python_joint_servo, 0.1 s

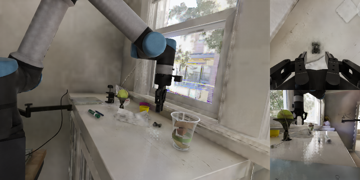R joints -217 -68 103 -126 -90 30, 544 -240 86, 0 -1 -100, -92 -39 1, 41. Camera -32 -631 248, 71 69 -13, 70 -70 11
arm.servo_j([-3.781, -1.179, 1.806, -2.196, -1.575, 0.528])
arm.gripper.move(0.041)

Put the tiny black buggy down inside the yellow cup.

arm.servo_j([-3.780, -1.125, 1.839, -2.282, -1.574, 0.515])
